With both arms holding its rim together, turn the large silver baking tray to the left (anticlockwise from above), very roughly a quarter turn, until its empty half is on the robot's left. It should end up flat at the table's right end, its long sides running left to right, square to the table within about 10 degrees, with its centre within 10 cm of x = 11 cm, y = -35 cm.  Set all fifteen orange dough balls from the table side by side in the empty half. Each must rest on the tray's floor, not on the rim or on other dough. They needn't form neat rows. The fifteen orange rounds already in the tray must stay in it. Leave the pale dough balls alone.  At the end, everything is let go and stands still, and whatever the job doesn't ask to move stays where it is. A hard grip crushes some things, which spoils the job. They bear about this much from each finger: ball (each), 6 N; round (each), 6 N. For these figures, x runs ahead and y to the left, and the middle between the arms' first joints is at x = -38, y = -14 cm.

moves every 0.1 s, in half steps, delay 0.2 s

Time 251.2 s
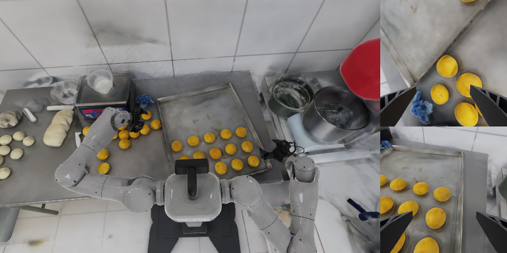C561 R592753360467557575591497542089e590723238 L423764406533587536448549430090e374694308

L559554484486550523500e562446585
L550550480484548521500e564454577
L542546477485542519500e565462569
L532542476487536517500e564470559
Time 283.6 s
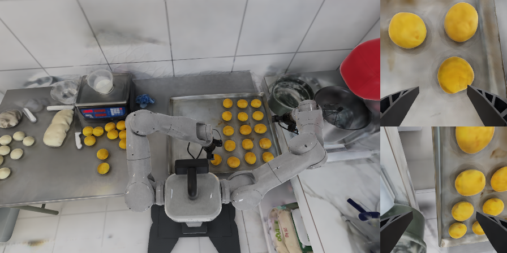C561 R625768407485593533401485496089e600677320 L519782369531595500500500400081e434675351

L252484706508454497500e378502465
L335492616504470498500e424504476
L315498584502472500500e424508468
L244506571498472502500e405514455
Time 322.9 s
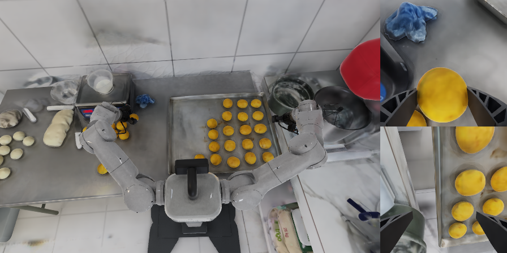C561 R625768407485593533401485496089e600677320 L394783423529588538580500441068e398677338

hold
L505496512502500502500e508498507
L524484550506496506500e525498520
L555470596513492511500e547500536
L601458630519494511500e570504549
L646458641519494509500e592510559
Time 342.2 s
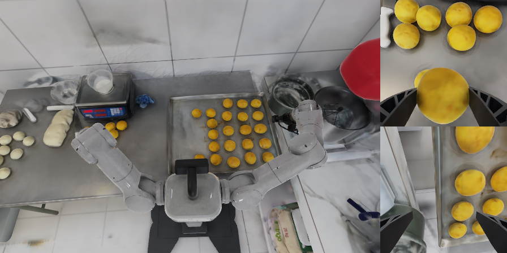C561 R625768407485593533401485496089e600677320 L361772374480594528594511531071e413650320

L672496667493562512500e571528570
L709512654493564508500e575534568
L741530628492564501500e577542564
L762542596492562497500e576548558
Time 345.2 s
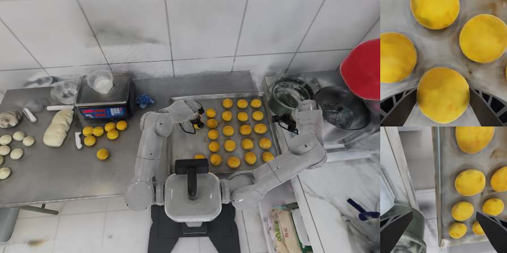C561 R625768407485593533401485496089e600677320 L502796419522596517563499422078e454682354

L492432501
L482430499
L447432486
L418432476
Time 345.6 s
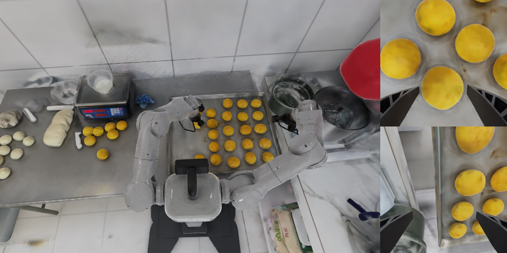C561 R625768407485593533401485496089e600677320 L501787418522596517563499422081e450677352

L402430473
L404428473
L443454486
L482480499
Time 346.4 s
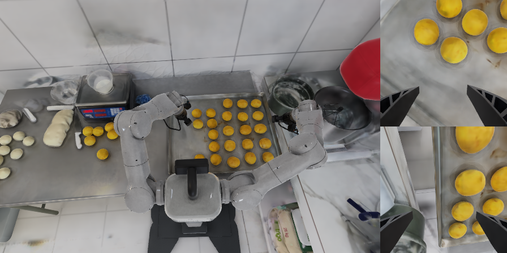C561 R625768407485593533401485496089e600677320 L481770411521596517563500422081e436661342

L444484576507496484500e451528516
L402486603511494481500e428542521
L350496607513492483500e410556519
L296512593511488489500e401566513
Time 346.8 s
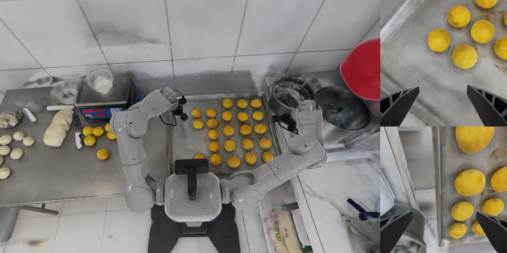C561 R625768407485593533401485496089e600677320 L474767422530593522562498422081e430665344

L251536559506488496500e397576504
L220558517500488504500e398580494
L207572470491486511500e405580485
L223576429485488515500e418572476
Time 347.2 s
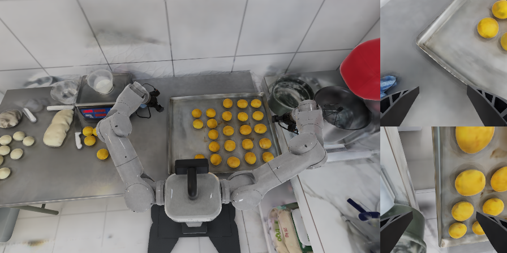C561 R625768407485593533401485496089e600677320 L432770438534589530565500424081e411677346

L258568406483490517500e432560473
L314554408485490515500e450544474
L389532435489492507500e469526482
L454514472496496504500e488514493
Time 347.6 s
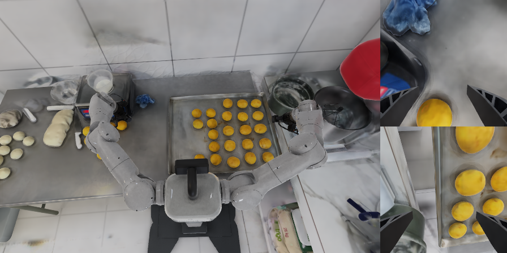C561 R625768407485593533401485496089e600677320 L381782424523595522570500428081e396690342

L488504493
hold
hold
L496502498
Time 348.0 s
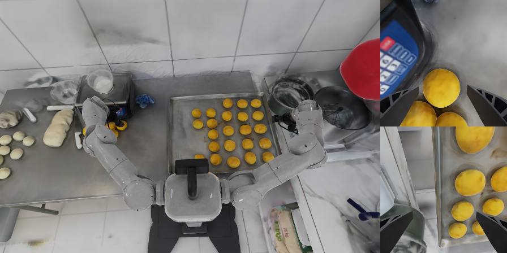C561 R625768407485593533401485496089e600677320 L372785418520596520571500430081e393693340

L496502498
hold
hold
hold
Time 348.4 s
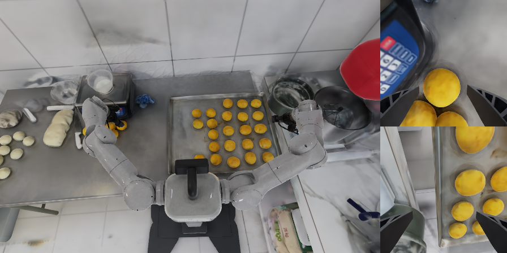C561 R625768407485593533401485496089e600677320 L371785418519596520571500430081e393693340

L498526502e503520508
L498572502e507552519
L502586498e507562519
L504552494e505538510
L504514500
L506498504
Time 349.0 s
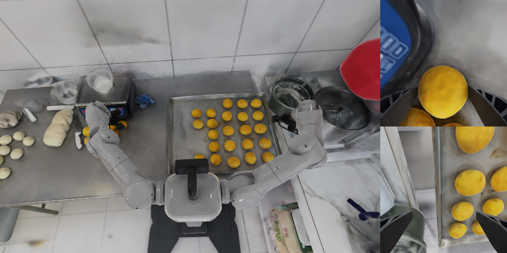C561 R625768407485593533401485496089e600677320 L370797418519596520572500430081e393700342

L506498504
L504498504
L504498504
hold
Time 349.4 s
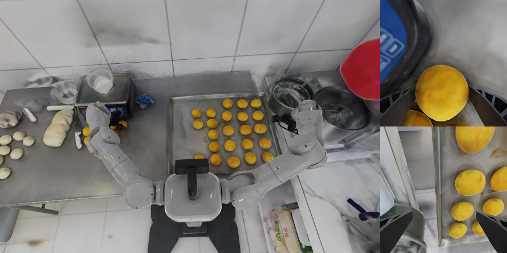C561 R625768407485593533401485496089e600677320 L370797418519596520572500430081e393701342

hold
L502500500500500500486
L500500500498500500486
L500498500500500500492
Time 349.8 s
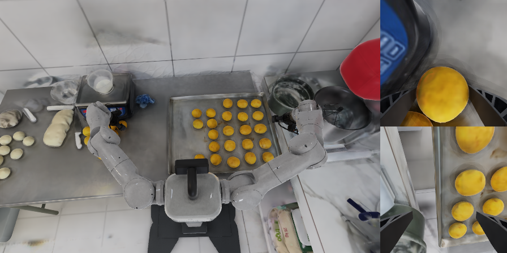C561 R625768407485593533401485496089e600677320 L371797418519596520571500430075e393701342

hold
hold
L494500498
L496500500
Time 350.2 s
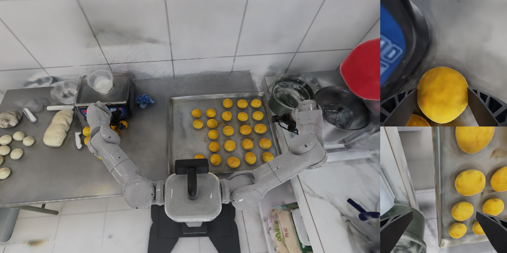C561 R625768407485593533401485496089e600677320 L371797418520596520571500430070e394701342

hold
hold
hold
L500474500
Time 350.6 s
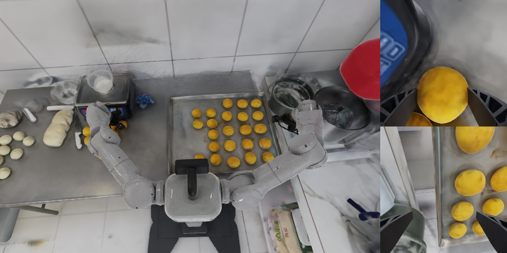C561 R625768407485593533401485496089e600677320 L371797418519596520571500430070e393700342

L500448500
L508424503
L520418502
L516446503
L506476506
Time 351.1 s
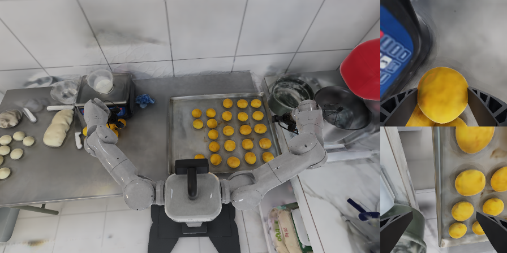C561 R625768407485593533401485496089e600677320 L372788417519596519571499430070e393694340

hold
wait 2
L515496511502500498500e506500504
L565488541506504494500e517490513
L635476576515508489500e538478525
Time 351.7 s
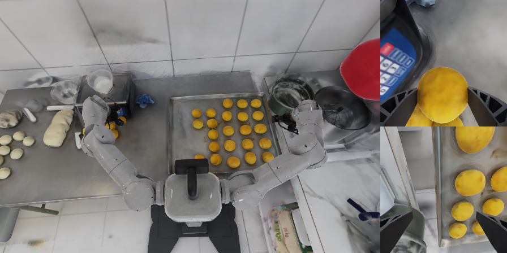C561 R625768407485593533401485496089e600677320 L374783418520596520571500430070e394689339

L705464596519512485500e558464532
L754456587517514485500e574454534
L792454562515516483500e588448533
L807464521509516485500e600446528
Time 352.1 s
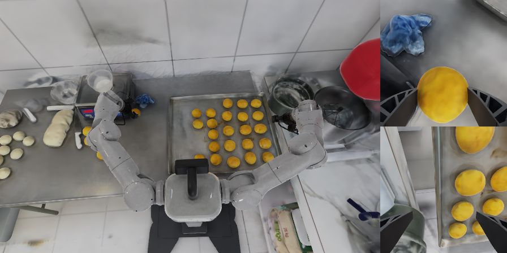C561 R625768407485593533401485496089e600677320 L403778433528592529569502428070e401684343

L801480471501514492500e609446520
L776500425492514499500e614448511
L737522386487514507500e612454502
L687540364487512515500e607462494
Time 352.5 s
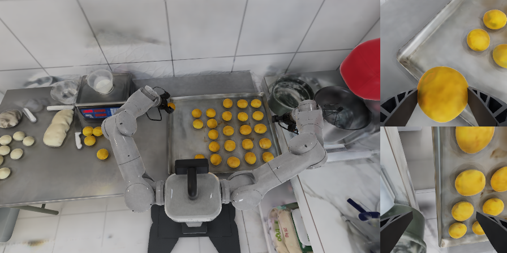C561 R625768407485593533401485496089e600677320 L462773435538587531564500423070e421674348

L635548354484510521500e595468487
L586546366486510523500e581476484
L550538395491508519500e561484487
L523524436495504512500e537490491
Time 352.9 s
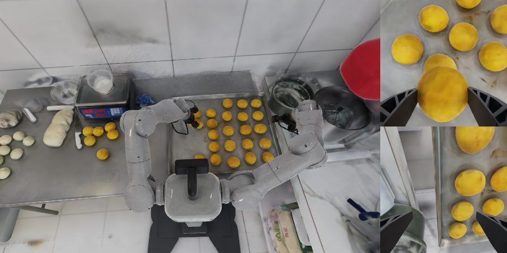C561 R625768407485593533401485496089e600677320 L497781409529594520559498420070e440667347

L510508473e514496495
L504500494
L504500500
hold
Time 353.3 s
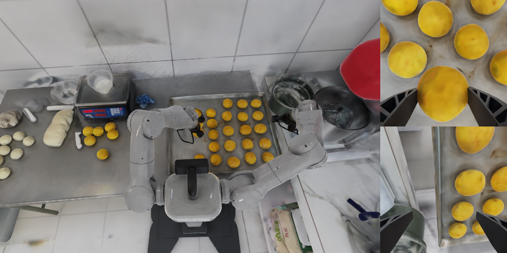C561 R625768407485593533401485496089e600677320 L501785397523596516557500418070e447665346

hold
L502512498
L502524498
L500532496
L498530498
L498530498
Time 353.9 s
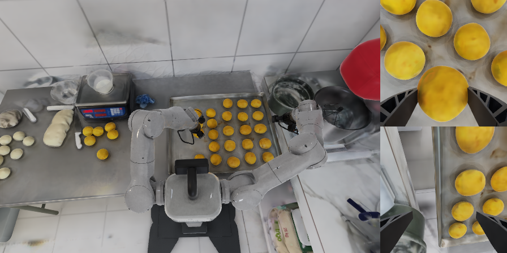C561 R625768407485593533401485496089e600677320 L501788397523596516557500418070e448667347

L498530500
L498526498
L498520500
L500518500
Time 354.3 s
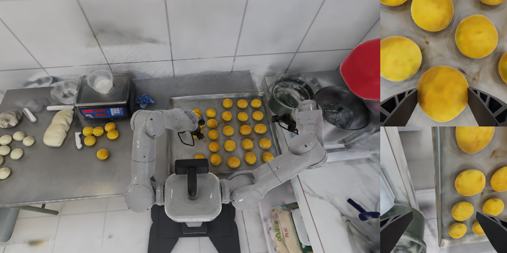C561 R625768407485593533401485496089e600677320 L501793397523596516557500418070e449670349

L500512500500502500512
L498506500500502500512
L498476500500500500508
L498450500
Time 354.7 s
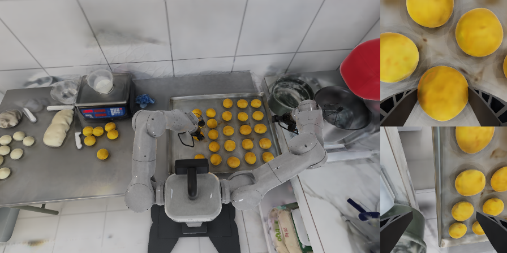C561 R625768407485593533401485496089e600677320 L502796397523596516557500418077e449671350

L490432501
L480432500
L484458501
L494484504
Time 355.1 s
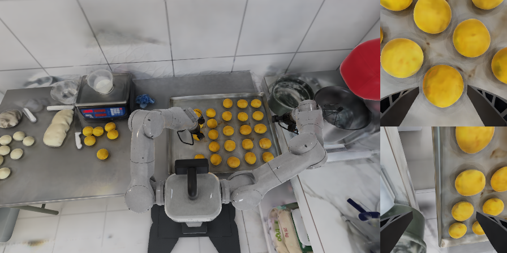C561 R625768407485593533401485496089e600677320 L500785396523596515557499418082e447666346

hold
hold
L485498507500498502500e496498498
L448490530504488504500e482492495
L395474564510474505500e463482487
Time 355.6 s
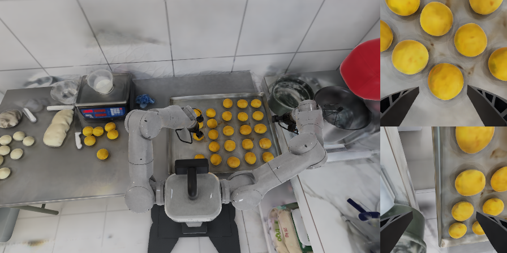C561 R625768407485593533401485496089e600677320 L499783397523596516557500418082e445663344

L341462584514462505500e443476480
L295450589516450507500e430472471
L256442576516442507500e417470462
L227442552514436505500e407472451
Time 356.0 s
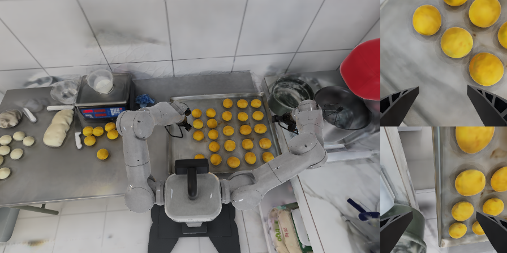C561 R625768407485593533401485496089e600677320 L469777412513595528576509435082e435659340

L210450516512430501500e402478442
L207462474510428497500e399486434
L220482433506428494500e399494428
L247506399503430490500e403504427
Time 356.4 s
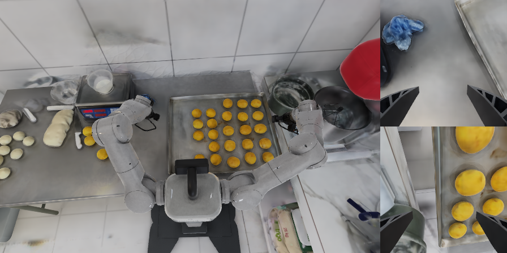C561 R625768407485593533401485496089e600677320 L418768417497593538595515472082e419655331

L283530371501434488500e409514427
L324550358497440486500e419520430
L368562356495446484500e429526436
L404566366493454483500e440528443
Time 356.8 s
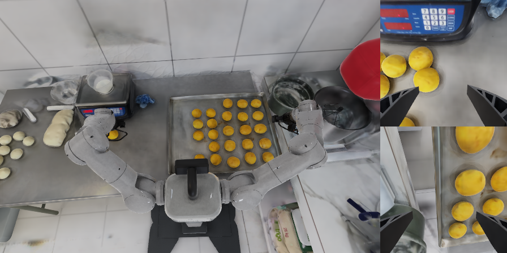C561 R625768407485593533401485496089e600677320 L365772392484593533596508525082e399657316

L438562387495464486500e453528454
L462550415495474490500e466522467
L484532449497486492500e481514481
L496514480498494496500e493506491
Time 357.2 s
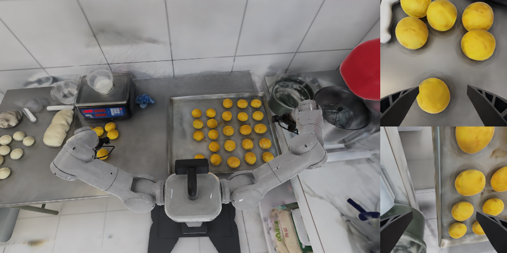C561 R625768407485593533401485496089e600677320 L350782371484595525588502548082e390661307

L498502496
hold
hold
hold
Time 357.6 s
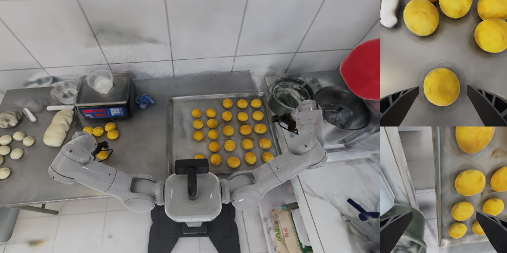C561 R625768407485593533401485496089e600677320 L349785366486596524586500552082e387664306

L500526500e488516505
L498572500e471546516
L501588492e467554518
L503554486e481532511
L500516494
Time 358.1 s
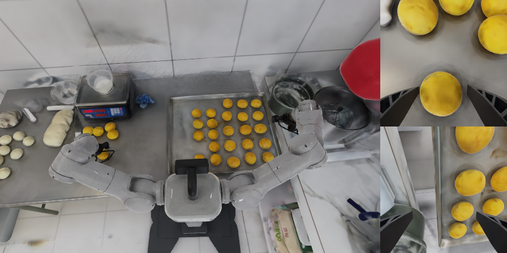C561 R625768407485593533401485496089e600677320 L348793367485596524585500552082e385667307

hold
hold
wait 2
L500500500502500500484
L500500500500500500484
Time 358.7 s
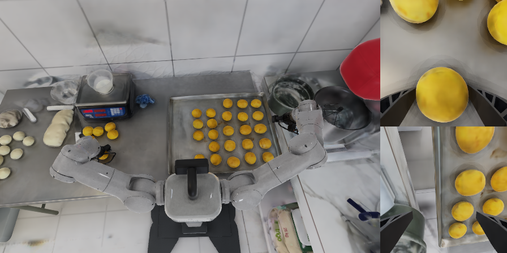C561 R625768407485593533401485496089e600677320 L349797366486596523585500552082e383671308

L500500498500500500491
hold
hold
hold
